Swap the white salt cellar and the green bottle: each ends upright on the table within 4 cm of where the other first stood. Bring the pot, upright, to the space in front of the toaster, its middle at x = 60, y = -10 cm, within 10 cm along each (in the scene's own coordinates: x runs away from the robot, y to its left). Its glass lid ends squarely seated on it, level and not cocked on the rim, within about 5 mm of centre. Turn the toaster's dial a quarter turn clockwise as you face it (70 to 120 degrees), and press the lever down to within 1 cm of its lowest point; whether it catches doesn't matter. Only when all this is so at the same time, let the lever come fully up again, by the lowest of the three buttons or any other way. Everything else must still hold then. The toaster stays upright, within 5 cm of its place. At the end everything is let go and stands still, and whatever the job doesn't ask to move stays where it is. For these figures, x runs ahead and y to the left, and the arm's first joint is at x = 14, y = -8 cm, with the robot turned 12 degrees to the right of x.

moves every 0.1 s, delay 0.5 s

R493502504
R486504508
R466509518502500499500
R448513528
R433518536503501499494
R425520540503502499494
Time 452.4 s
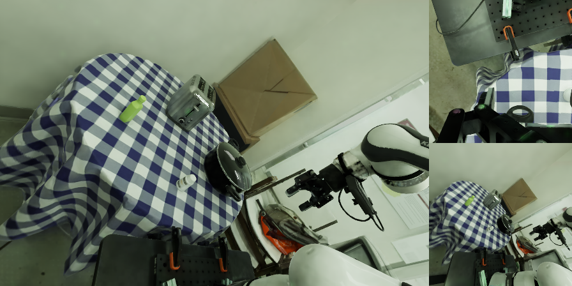C527 R644557339492598480400493507087e624464238

R423522542503502499492
R423523542503502499500
R423522543502502499494
R423520545502502499500
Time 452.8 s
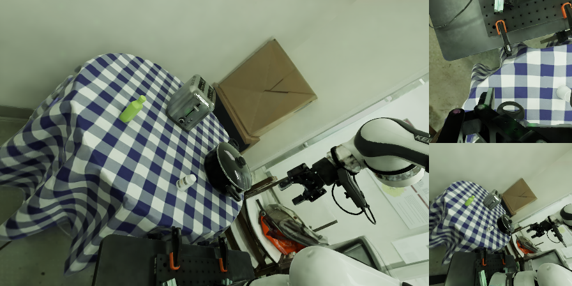C527 R632560345493598482400494505086e625462242

R422519547502502499495
R421520549502502500500
R420521549502503500495
R419522549501503500500
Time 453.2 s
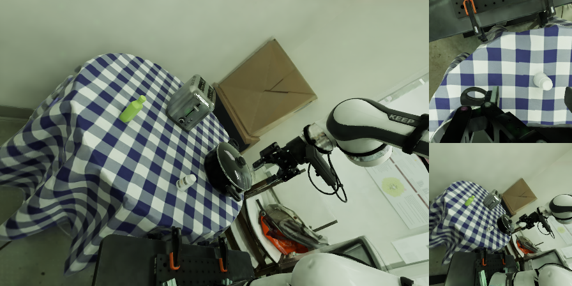C527 R609566356495599486400496505077e625459253

R418522549501503500495
R417522549501502500500
R418523550502502500494
R420523551502502499500
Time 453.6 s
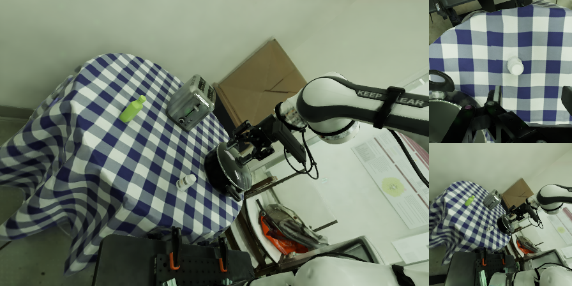C527 R587572367497599490400497505072e621456269

R421524552503502498494
R420524553503501498500
R421526552503501498495
R422528551503501498500
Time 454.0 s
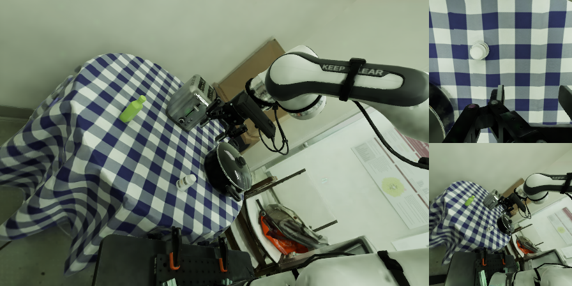C527 R563578378497600493400497506067e614457288

R432530546503502498500
R442531540503502498500
R462527531503502497500
R477523523503502497500
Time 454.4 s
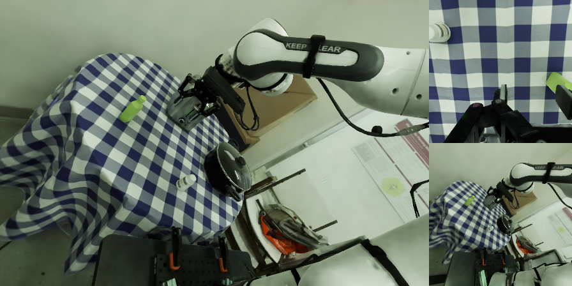C527 R541584390498600496400498506060e605464305

R489513517502501498500
R495505513
R498499511
R499497509
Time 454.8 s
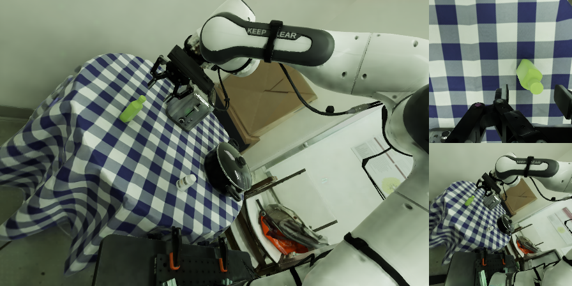C527 R523593399498600498400499506058e596473318

R499498507
R499499505
R499501503
hold
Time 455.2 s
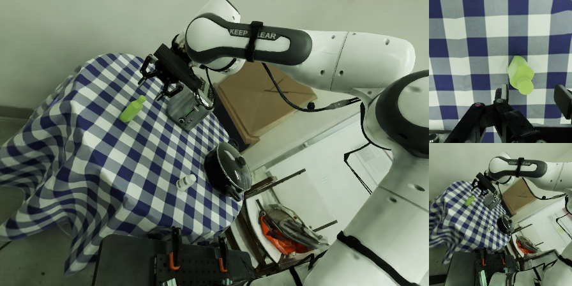C527 R521596402499600498400499507058e593477323

hold
hold
hold
R501499499
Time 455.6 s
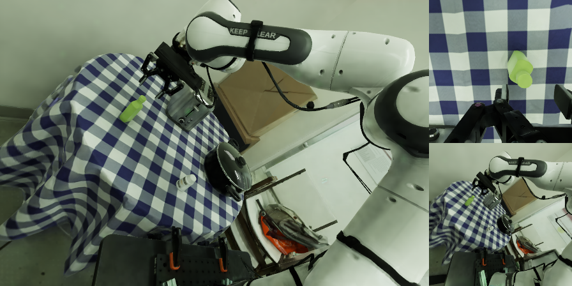C527 R520596403500600500400500507058e593478323

R501499499
R501499498
R501499498
R501499499
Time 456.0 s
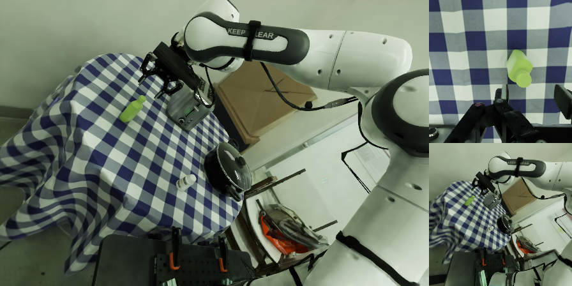C527 R520596404500600500400500507058e592478323

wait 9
R501506499
R502513499
R503526499
R504539500
R503539501
R500535502
R498524503
R497514503
R497507503
R497505503
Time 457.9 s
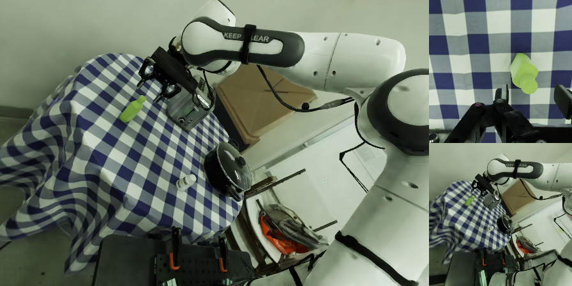C527 R522602403501600498400502507058e591480325

R497505503503501501460
R498505502502501501460
R499505500501500500460
R500504499500500500460
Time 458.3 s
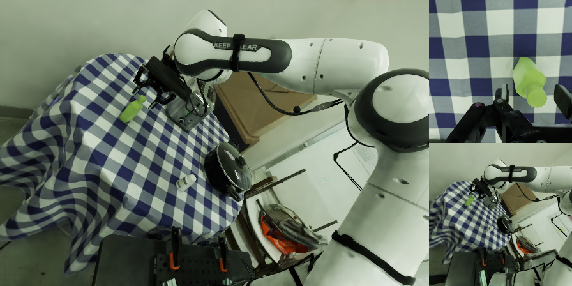C527 R522607403501600498400502507058e590482327

R501502500500500500466
R501500500500500500476
R501500500500500500480
R501500500500500500480
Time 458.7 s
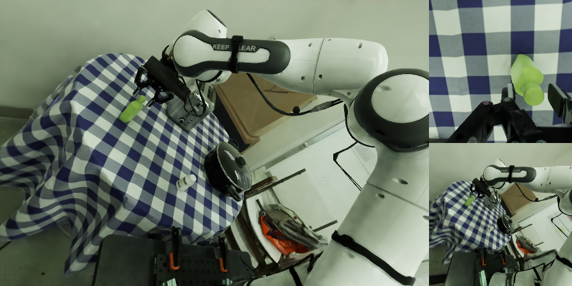C527 R521608403501600500400501507034e590482327

R503492498500500500480
R505484496
R522478480
R539472464
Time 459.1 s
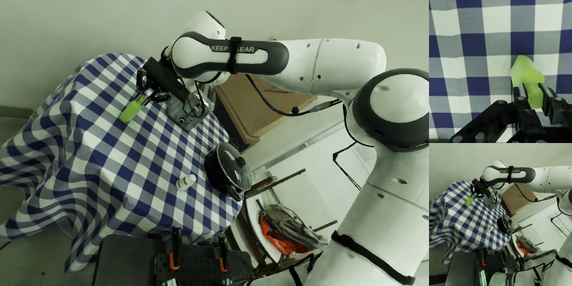C527 R521608403501600500400501507020e590482326

R556473447
R568476436
R573481428
R575485424
R574487423
R574488424
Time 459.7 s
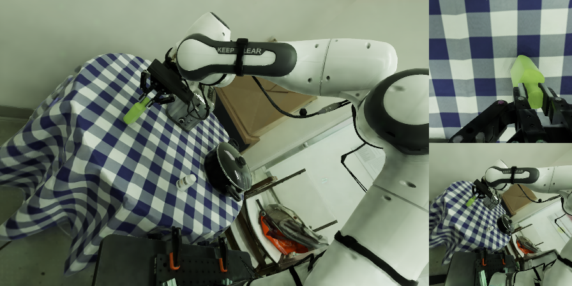C527 R528605399502600501400501508020e594476321

R573488426
R573488428
R571489431
R569490434
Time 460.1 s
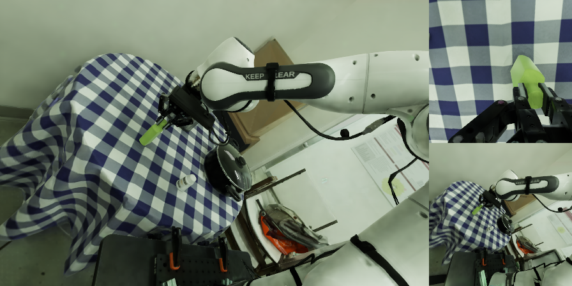C527 R548603381502600500400502508020e603465307

R561492442
R553493450502499502490
R540501463502499502490
R530508474502499502490
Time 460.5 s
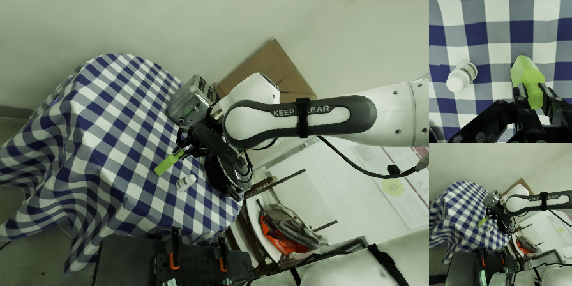C527 R568603361502600498400502508020e612458290

R518512485
R511513493
R506512499
R504512502
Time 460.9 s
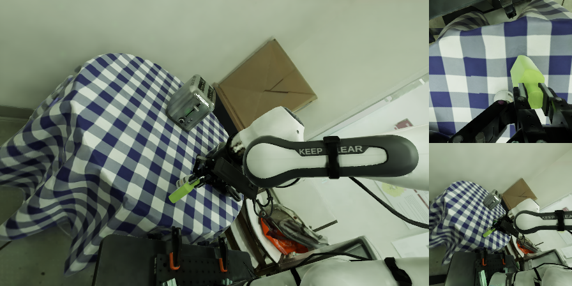C527 R584603346502600499400502508020e619455275

R503509503
R503507503
R503504504
R503502504
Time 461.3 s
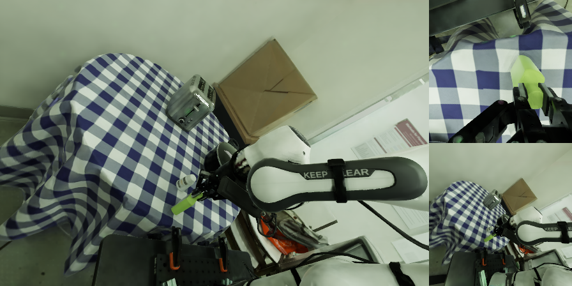C527 R588606341501600501400501508020e620455271

R502500504
R502500504
R501500504
R500500503
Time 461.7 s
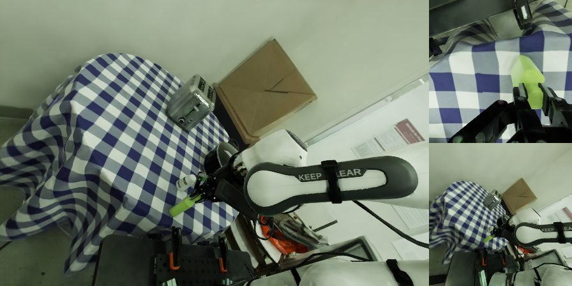C527 R588609341501600501400501509020e619455274

R499500502
hold
hold
hold
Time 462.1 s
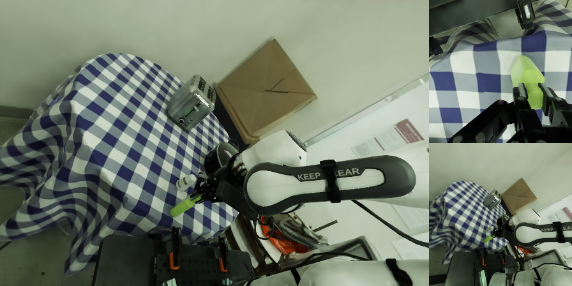C527 R589609341501600501400501508020e619455274

hold
hold
R500500500500500500536
R500500500500500500536
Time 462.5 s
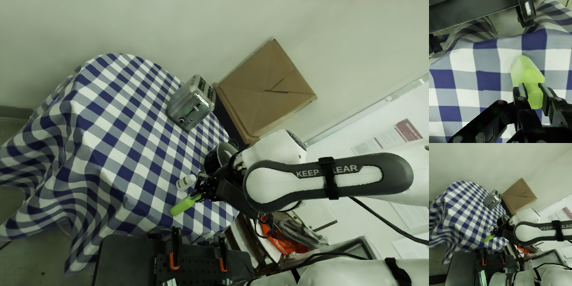C527 R589609342500600500400500507020e618455275

R500493501500500500536
R500486502500500500526
R502479519500500500522
R505472535500500500512
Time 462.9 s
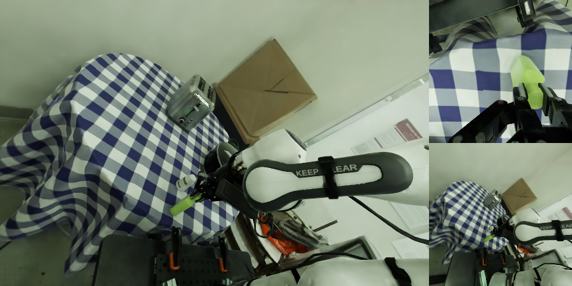C527 R589609342500600500400500507020e618455275

R509481553500500500509
R512493565500500500506
R512510559499500499507
R511525550
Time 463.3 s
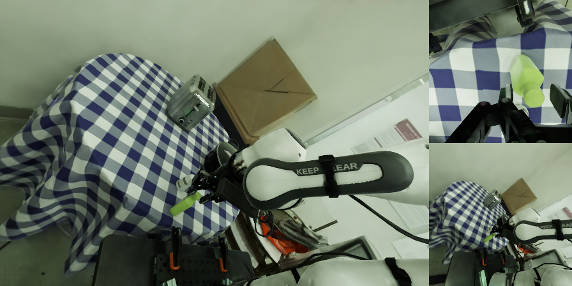C527 R588607343500600500400500507058e619455275

R508530533498499498500
R505528522
R503519512
R502510508
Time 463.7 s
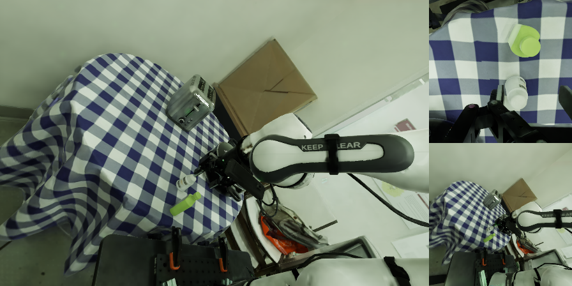C527 R590601359498600502400498508068e618456280

R503503506
R503499505
R504499505
R504499504
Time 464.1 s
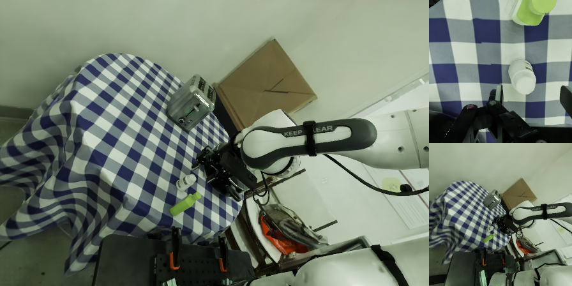C527 R591609366499600499400499509069e616458293

R503499503
R502499501
hold
hold
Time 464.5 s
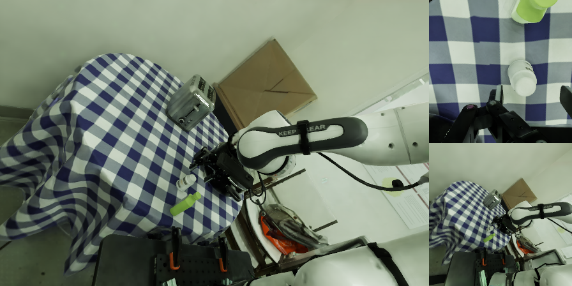C527 R591610367499600499400499508069e615458296

R499500498
R499500498
R499500498
R499500498
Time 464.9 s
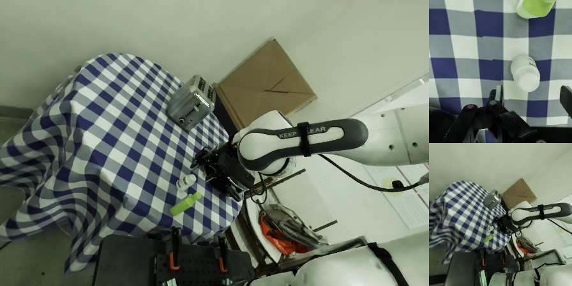C527 R592610368500600500400500507069e616458296

R499500498
hold
hold
hold
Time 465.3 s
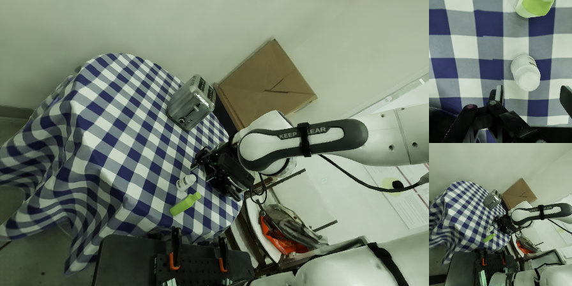C527 R592610368500600500400500508069e616458296

hold
R500507500
R500515500
R500530500
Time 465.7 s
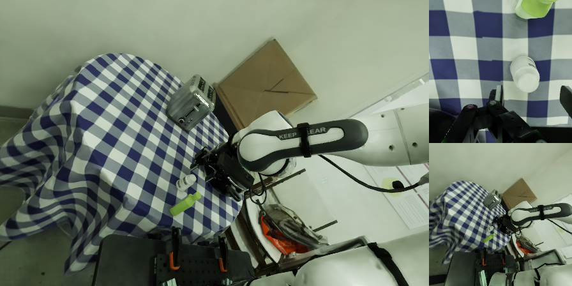C527 R592610368500600500400500507069e616458296

R499544500
R499544500
R498539501
R498526503
R498514506
R498507508
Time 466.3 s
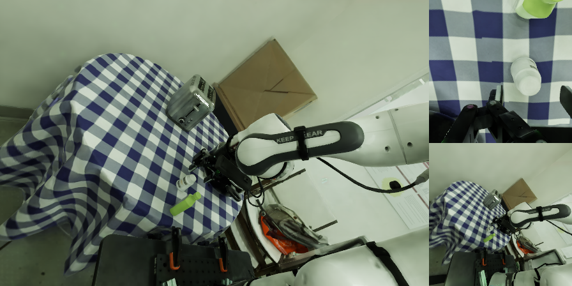C527 R592615367500600502400500507069e615460300

R498503508
R499503507499500500460
R499503506499500500460
R499504504499500500460
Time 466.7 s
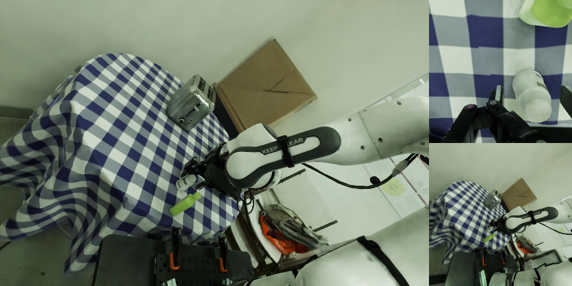C527 R592624366500600500400500508069e613463309

R500504502499500500460
R500503500499500499460
R501502500499500500462
R501502499499500500463
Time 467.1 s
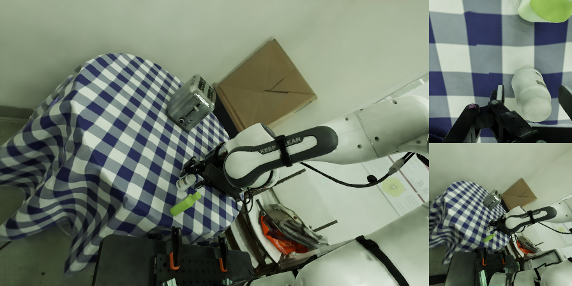C527 R592624367500600501400500508056e613464310

R501502499499500500463
hold
hold
R497494501
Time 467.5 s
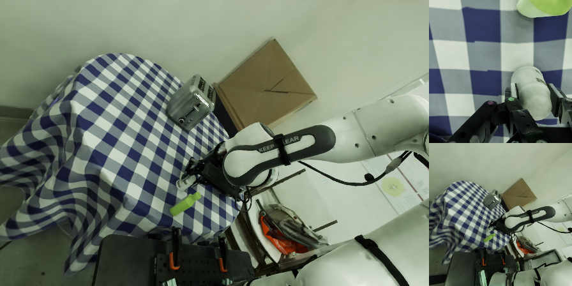C527 R592624368500600501400500508038e612464311

R494485503
R473479513
R453472523
R433474532
R420478537
R414487539
R413496540
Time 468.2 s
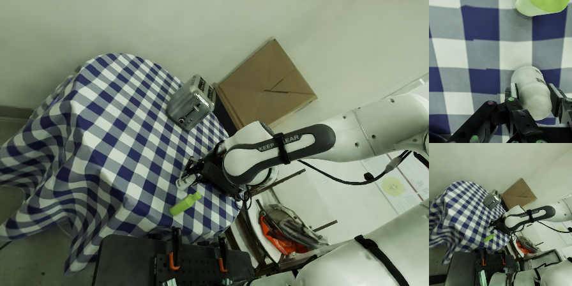C527 R590623369500600500400500507038e612464310

R413502542497502500490
R414504543497502500490
R414505544
R414504545
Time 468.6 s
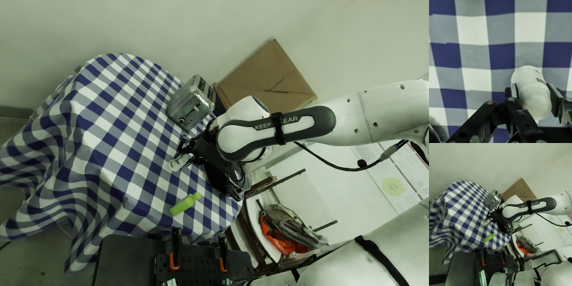C527 R569616380500600502400500506038e607466312

R422505540
R431506536
R446512528
R457517522
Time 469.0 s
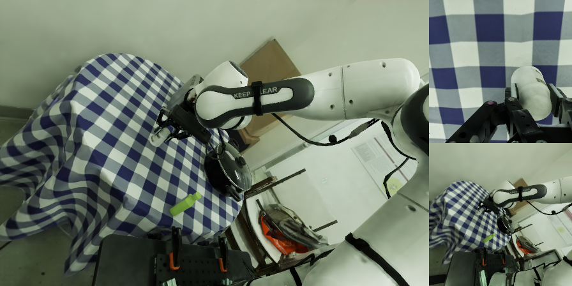C527 R545615392501600502400501507038e597473319

R472519514
R483518508
R490513504
R494509502
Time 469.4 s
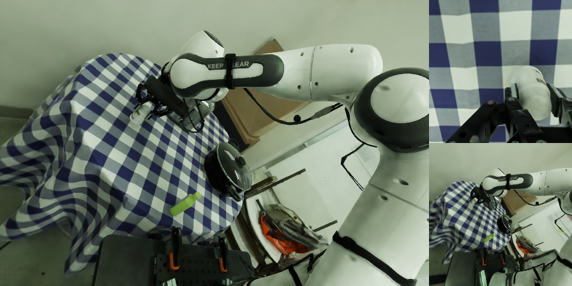C527 R524617402501600501400501507038e588484327

R495504501
R496504499
R496504499
R496504499
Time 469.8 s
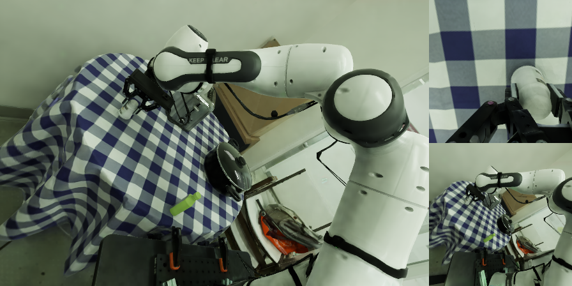C527 R519624405501600500400501507038e584491331

R496504499
R496504499
R496504499
R496504499
R498502500500500500533
R500499500500500500533
R500491500500500499533
R499480501500500499524
R498453500501499498515
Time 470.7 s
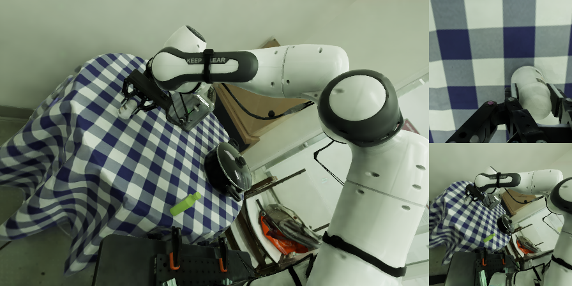C527 R519624406501600500400501507038e584492332

R499430499501499496505
R501408497502498494500
R503395495502498493500
R520401501505496485500
